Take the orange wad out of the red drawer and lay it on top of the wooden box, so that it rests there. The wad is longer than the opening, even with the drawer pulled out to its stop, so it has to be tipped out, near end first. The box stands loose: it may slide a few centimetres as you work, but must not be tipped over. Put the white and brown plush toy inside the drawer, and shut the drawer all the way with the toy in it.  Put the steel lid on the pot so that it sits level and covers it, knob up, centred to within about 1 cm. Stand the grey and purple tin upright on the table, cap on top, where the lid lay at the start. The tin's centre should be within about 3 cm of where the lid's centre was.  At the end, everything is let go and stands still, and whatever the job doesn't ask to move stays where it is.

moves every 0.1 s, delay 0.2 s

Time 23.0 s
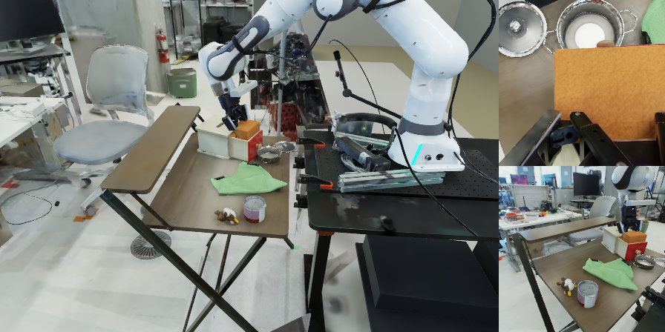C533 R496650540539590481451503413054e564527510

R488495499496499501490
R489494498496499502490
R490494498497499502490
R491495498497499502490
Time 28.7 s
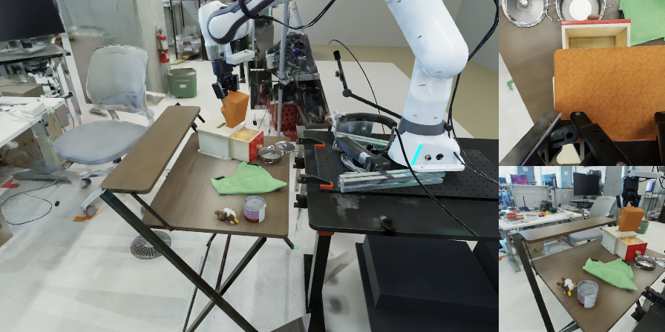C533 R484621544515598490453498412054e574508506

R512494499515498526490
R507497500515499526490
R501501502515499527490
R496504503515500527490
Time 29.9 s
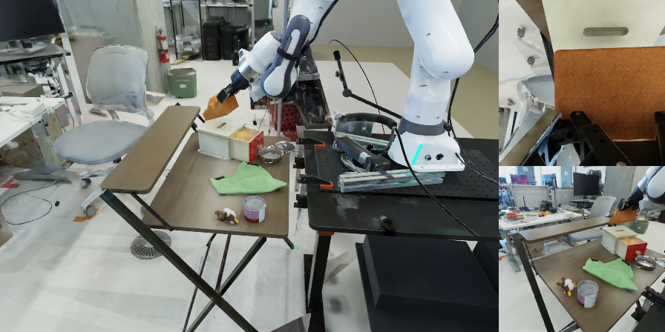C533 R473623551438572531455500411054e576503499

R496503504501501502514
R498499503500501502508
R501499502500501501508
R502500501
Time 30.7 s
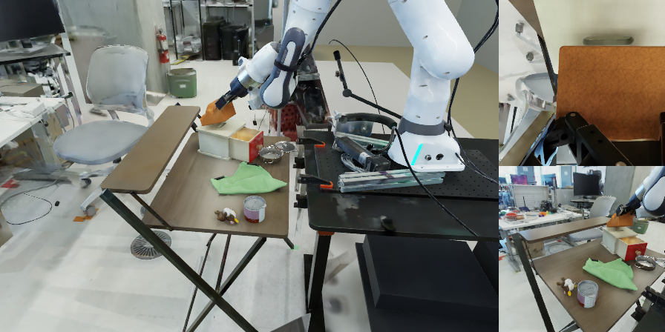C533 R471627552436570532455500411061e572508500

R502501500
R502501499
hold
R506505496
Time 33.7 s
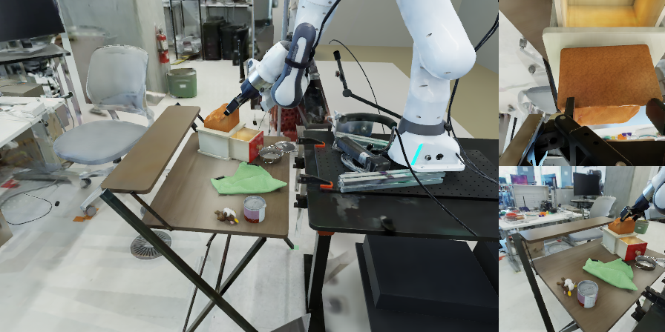C533 R482629545441575530456501410076e576502497

R513516417496488482500
R507522420497487483500
R503524424498488483500
R500523428498488484500
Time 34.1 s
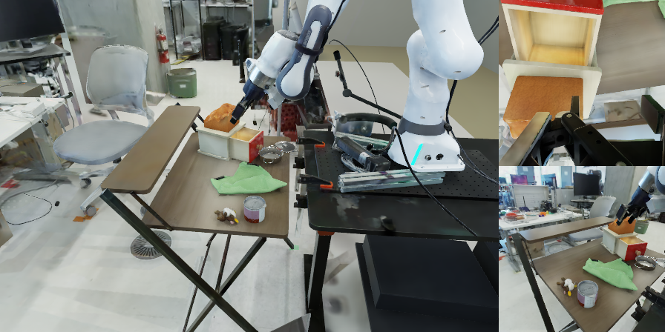C533 R489627519453586518467502405067e586492485

R496522430498488484500
R492523431498488484500
R490525430499488484500
R488527428499488484500
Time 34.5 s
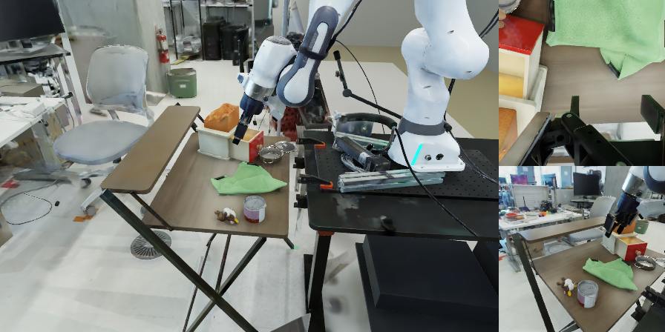C533 R491634494466593509482504402067e586492476

R487529426499488484500
R487530426499488484500
R486530426499488484500
R486530427499488484500
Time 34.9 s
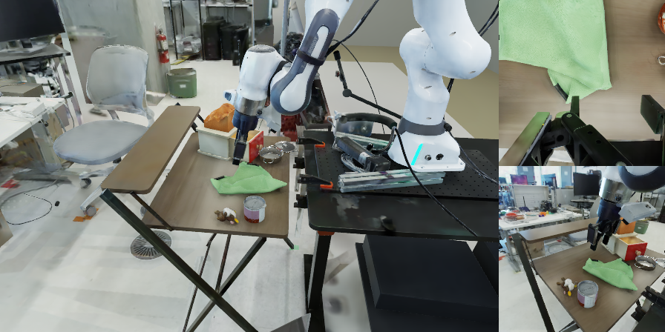C533 R491640470480598503497503400067e583496470

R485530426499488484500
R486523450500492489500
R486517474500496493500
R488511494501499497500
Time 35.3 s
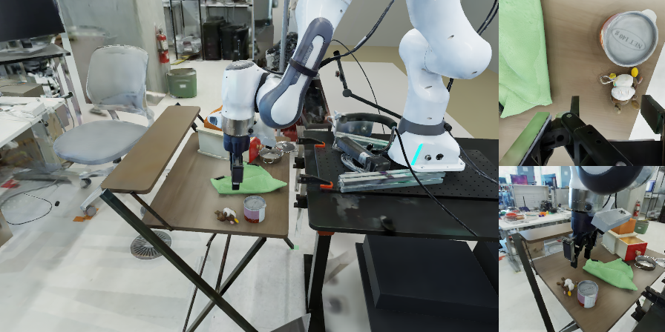C533 R491647447495600499511499401067e578502464

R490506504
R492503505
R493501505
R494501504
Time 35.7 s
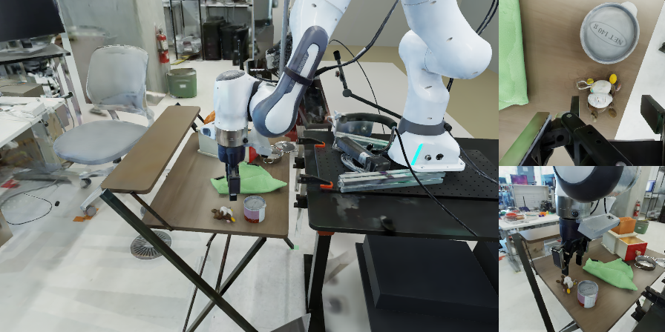C533 R489650442498600499514499401067e574506462

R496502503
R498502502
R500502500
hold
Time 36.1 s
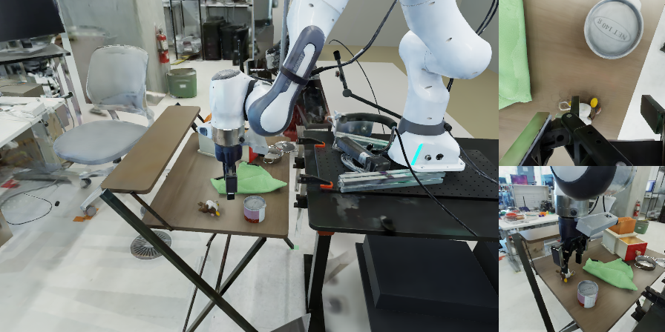C533 R488650443499600499513499401067e574507462

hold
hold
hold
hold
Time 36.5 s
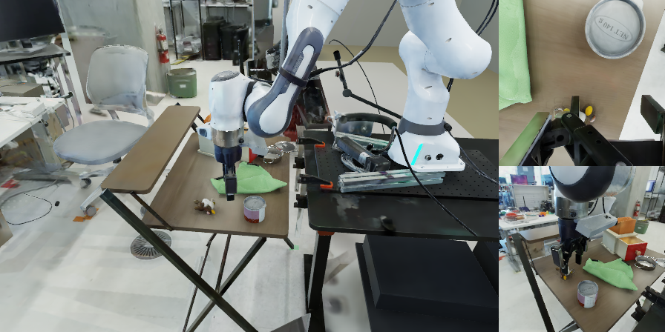C533 R488651443499600499513499401067e573508462

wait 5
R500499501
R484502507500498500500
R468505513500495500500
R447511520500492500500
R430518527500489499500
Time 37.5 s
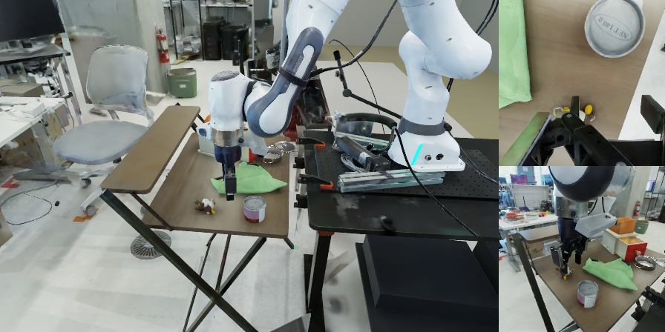C533 R486650443499600499513500401067e573509462

R443520521500491499500
R461519512500494499500
R480516501499497499500
R491511494
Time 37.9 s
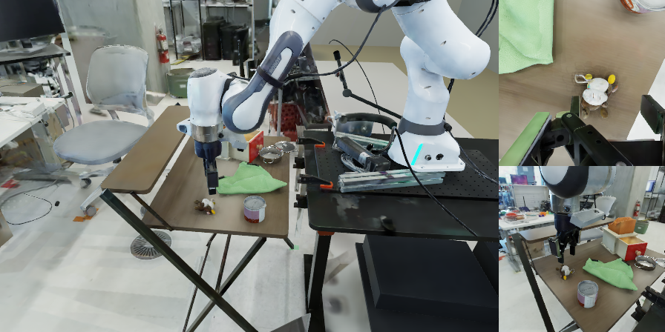C533 R472651451499600500521501402067e567515464

R495506494
R496504496
R496503499
R497503501
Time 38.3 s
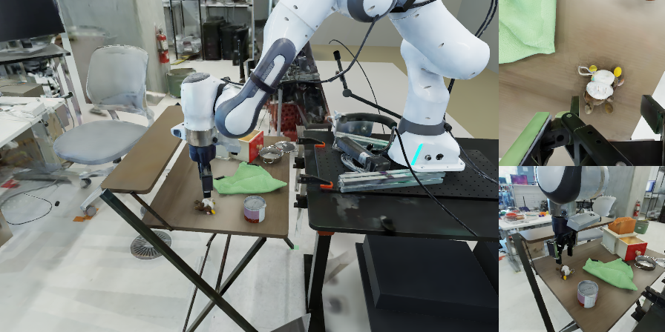C533 R469654450499600500522500403067e564520465

R499503502
R500502501
hold
hold
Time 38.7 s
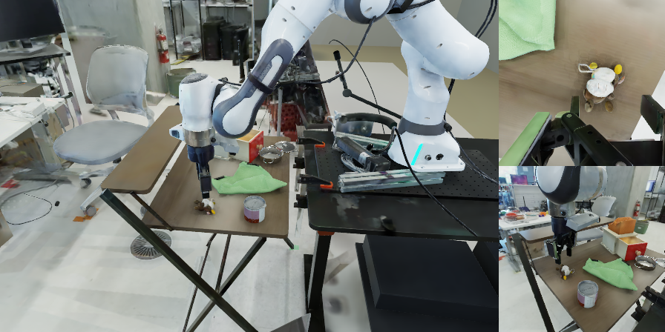C533 R468654450500600499523499403067e563521466

hold
hold
hold
hold
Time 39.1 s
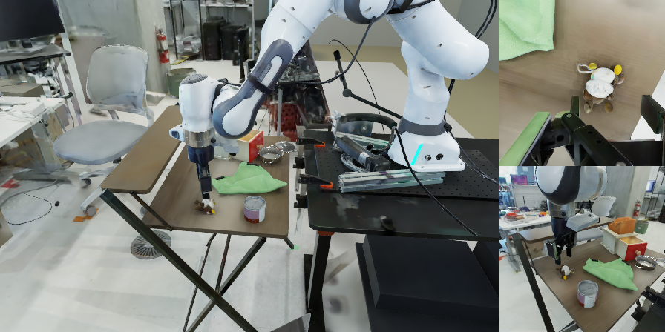C533 R468655450500600499523499403067e563521466

R499504502501508500500
R498509504501517500500
R497519504501519500500
R496527504501517501500
R496535502500511501500
R495539500500507502500
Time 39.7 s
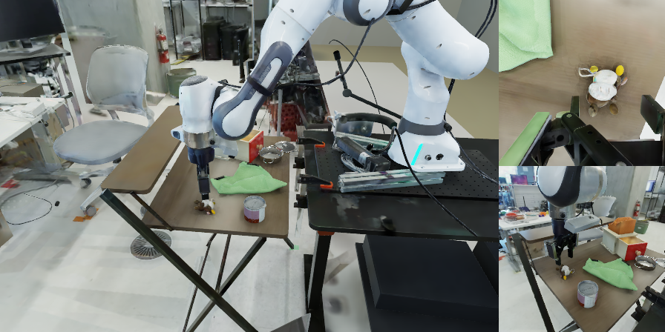C533 R468657451500600500512500401067e563523466

R493530498499505502500
R492519498499505503500
R491509498499504503500
R492502498499504503500
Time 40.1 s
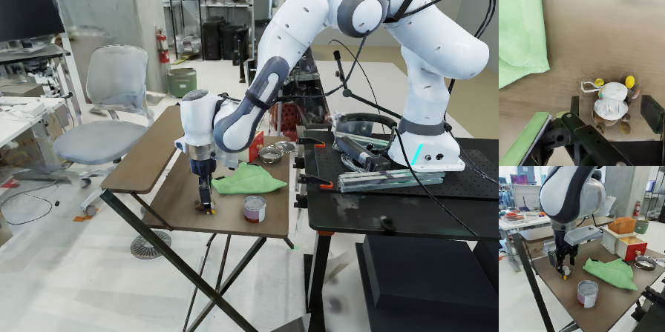C533 R469666452502600501508500400067e560528465

R493500498499504503500
R494500498499504502500
R496501499499503502500
R497502499
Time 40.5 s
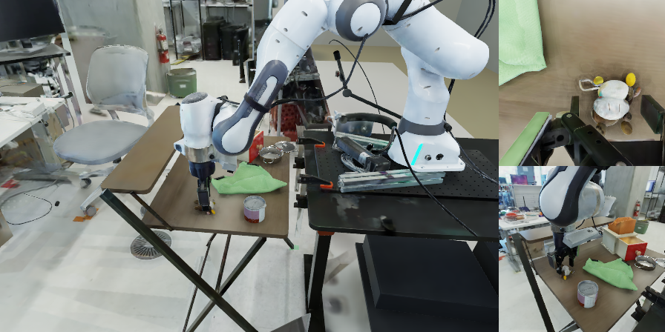C533 R468667451501600500506500400067e560530465

R499502500
R500502500
hold
hold
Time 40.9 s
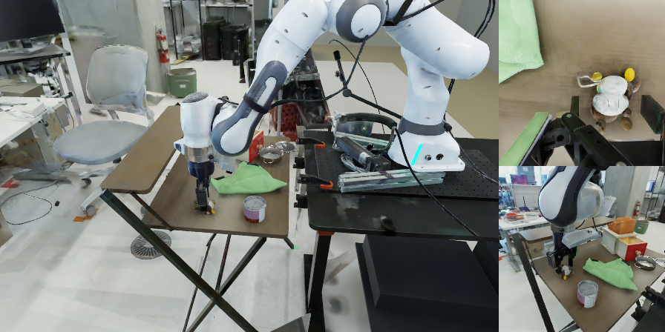C533 R467667451499600499504499400067e560530464

hold
hold
R500499500500500500460
R500499500500500500460
R500499500500500500460
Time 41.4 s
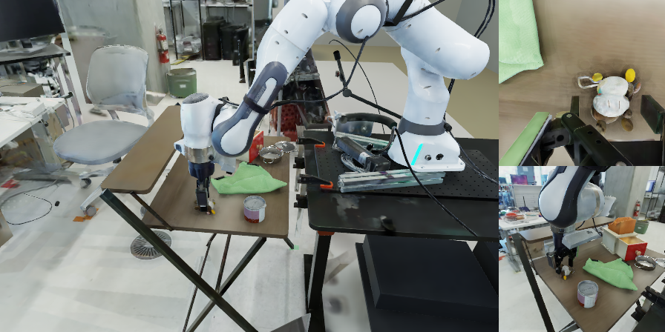C533 R467668451499600499504499400065e560530464

R501499500500500500460
R501499500500500500460
R501499500500500500464
R501499500500500500468
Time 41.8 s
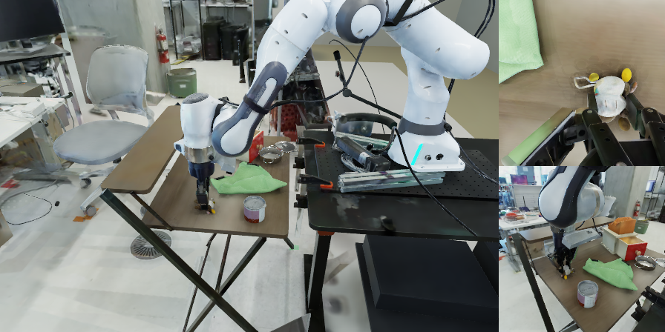C533 R467668451499600499504499400034e560530464

R501499500500500500469
R501499500500500500469
R501499500500500500469
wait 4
R502483503
R503466505
R512455526500504500490
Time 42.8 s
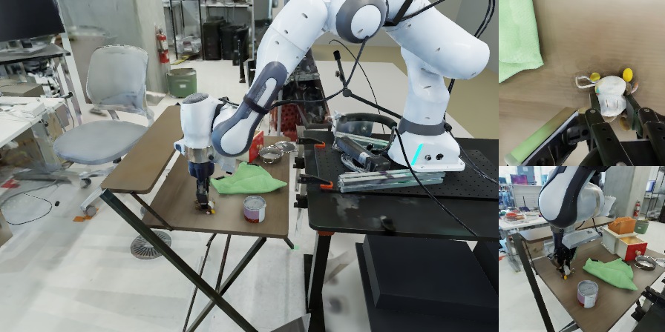C533 R467667451499600499504499400031e560530464

R523450545501507499490
R535454564500510498490
R542460572500512498490
R545465575499513499490
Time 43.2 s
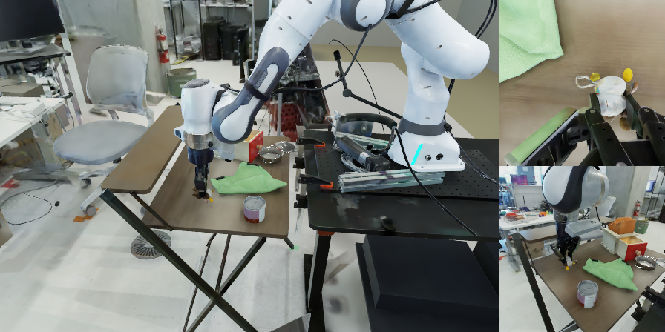C533 R466657458497600501500501400031e563522466

R545468573499512500490
R544469570498512501490
R543469568498511501490
R542468567498510501490
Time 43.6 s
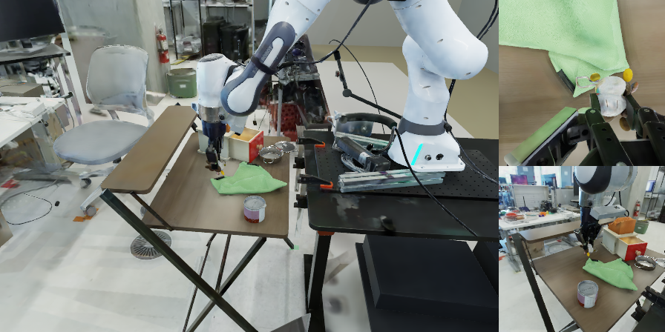C533 R475647482497600502485502401031e569510474

R540468567498510501490
R539468566498510501490
R538468566499510502490
R537469566499510502490
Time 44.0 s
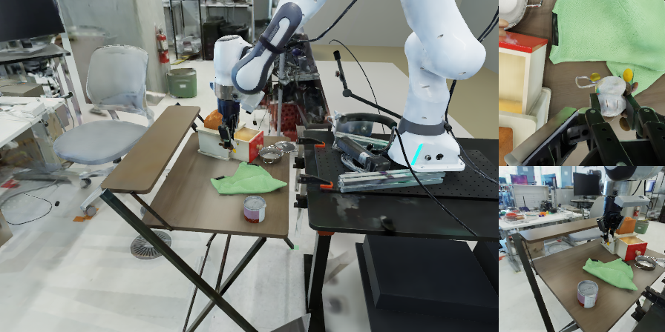C533 R485639504497600503472501404030e576501482

R537469565499510502490
R534487559498508501490
R531505553498507501490
R521512532498504500490
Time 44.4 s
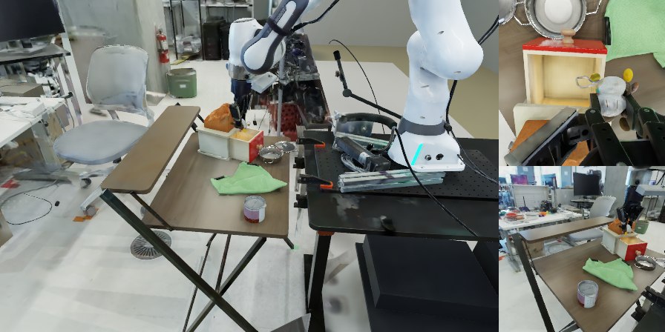C533 R495630526495600504459501409030e583494488

R512512515
R503509502
R498506497
R497505497
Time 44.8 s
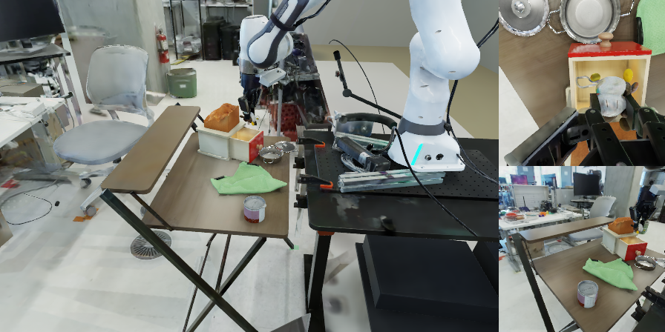C533 R502631538495600503452500412030e585493493

R497505497
R498505498
R498504499
R499502501
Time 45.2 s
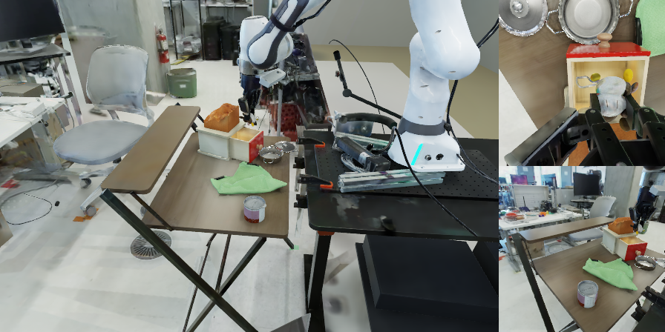C533 R501632537495600502453500412030e585493493

hold
R499499502
R499499502
R499499501
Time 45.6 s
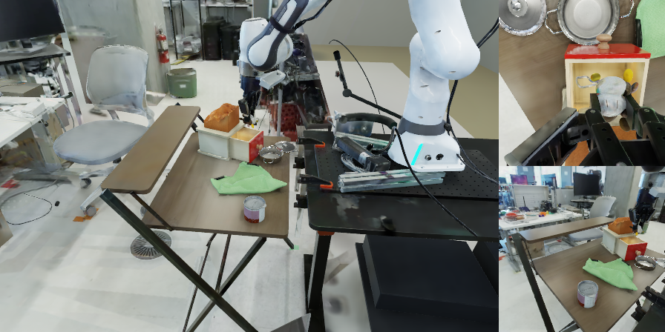C533 R501633536495600502455500411030e584494493

R499499501
R498498500
R499499500
hold
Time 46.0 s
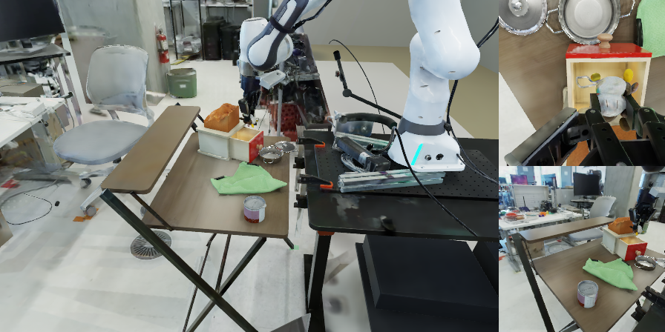C533 R501633537495600502454500411030e584494493

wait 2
R498511499
R495523498
R494533499
R493540501501501500490
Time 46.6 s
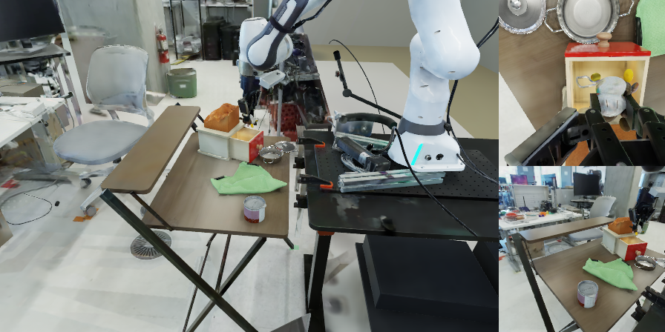C533 R501633536494600502454499411030e584495493

R494541502
R495540503
R495538503
R495536503
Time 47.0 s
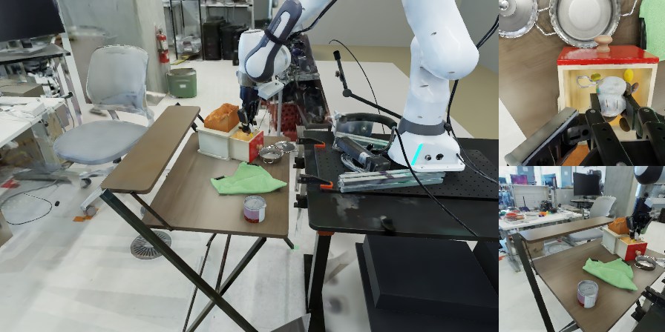C533 R500642536495600502454499411030e579499494

R496535503
R496535503
R496525503
R496515503
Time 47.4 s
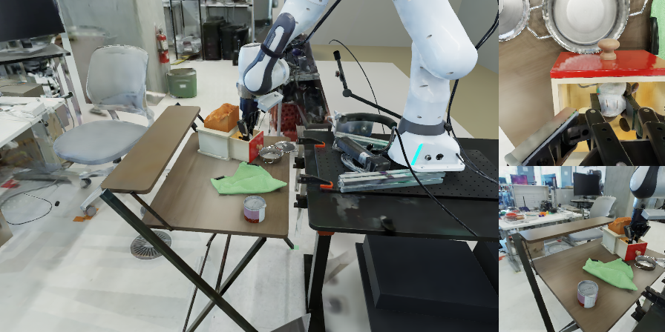C533 R500654536495600502453499412030e573505496

R495506503
R495501502
R497499501
hold
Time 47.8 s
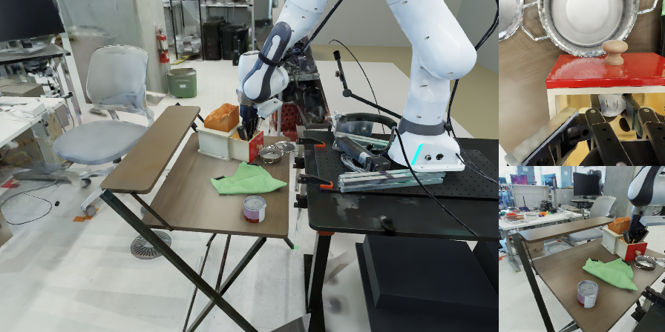C533 R500659536495600502453500412030e570509497

hold
hold
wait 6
R501500500500500500520
R501500500500500500520
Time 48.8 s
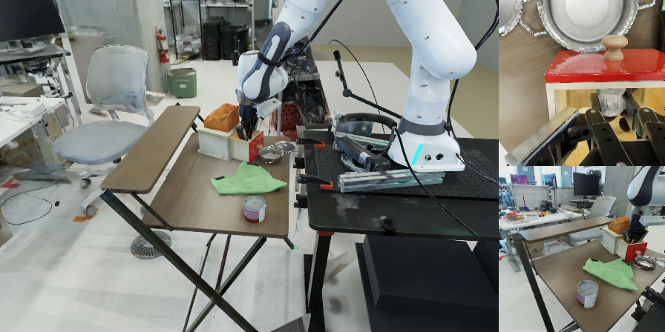C533 R499659536494600503454500411030e570509497

R501500500500500500520
R501500500500500500513
hold
hold
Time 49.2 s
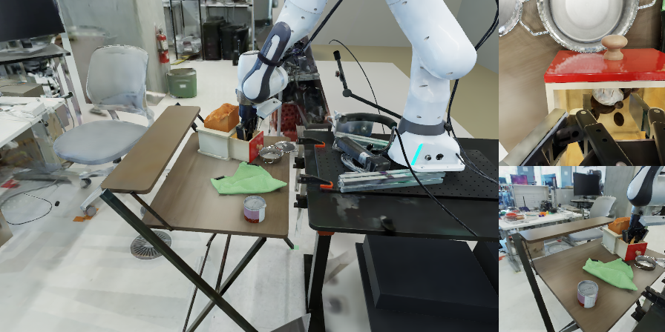C533 R499659536494600503454500411048e570509497

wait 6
R500482500
R500465500
R501445499
R506430498
R528441486503500505460
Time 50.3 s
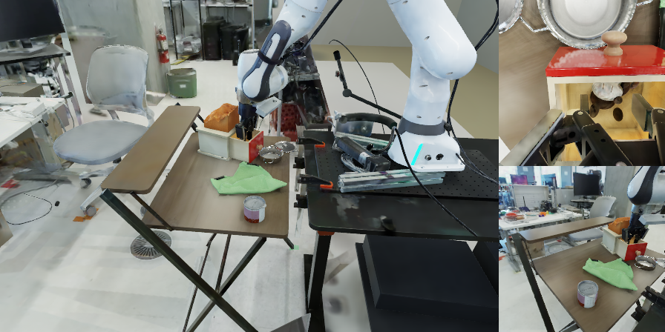C533 R498656537493600503453499411050e572507496

R550458475507500511460
R569483465511500517460
R578500459513500521462
R564523465509500515472
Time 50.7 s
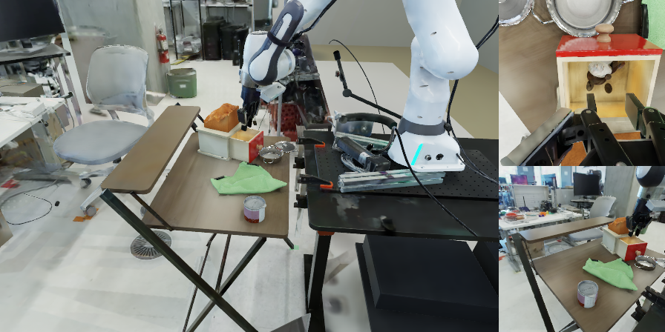C533 R501641536484598507454499411032e580498494

R546539478505500508481
R523545493501500503491
R504548501
R485540506
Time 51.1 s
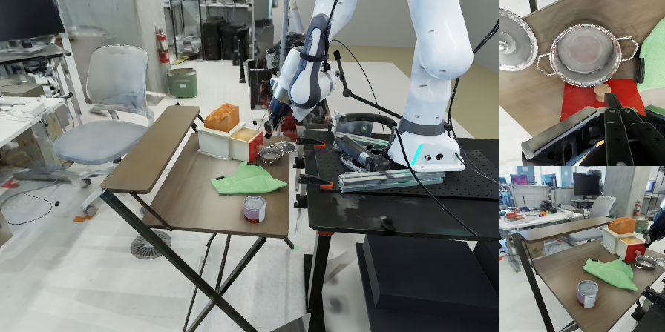C533 R520648525470594516454501411000e584495496

R472531509
R459519513
R452510516
R450506519
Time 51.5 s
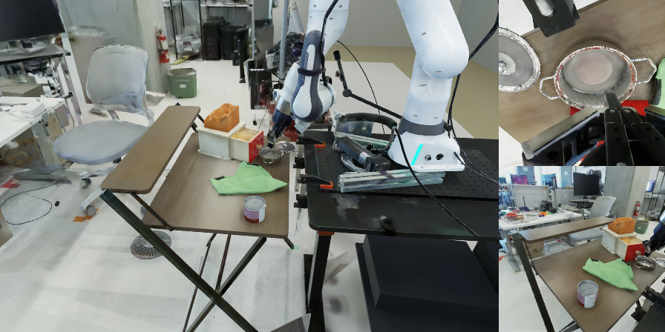C533 R520658527470594517453501412000e577503502

R451505522
R452505523
R452506522
R452506521
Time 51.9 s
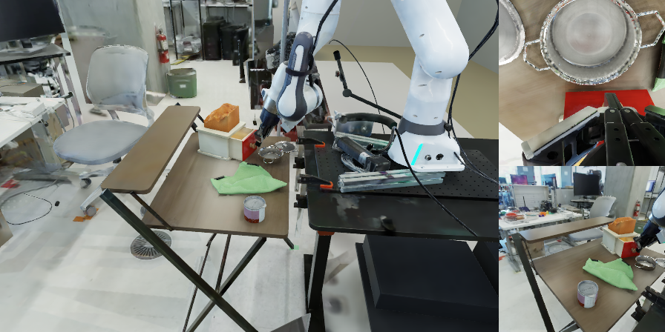C533 R508658532468593517452499412000e574506503

R452507521
R463507515500498498500
R475507509501498498500
R486507504501498498500
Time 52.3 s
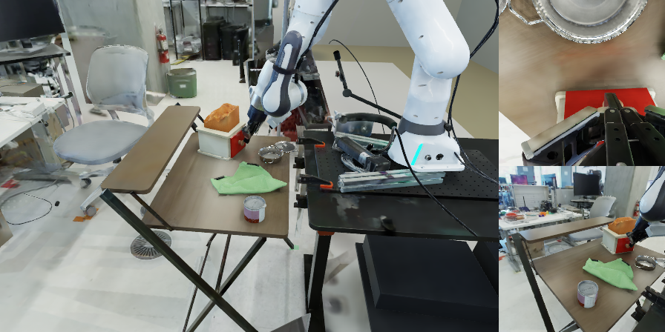C533 R497657539467593516452498412000e572509503

R492507501500498497500
R493505500500498498500
R493504501
R494503501
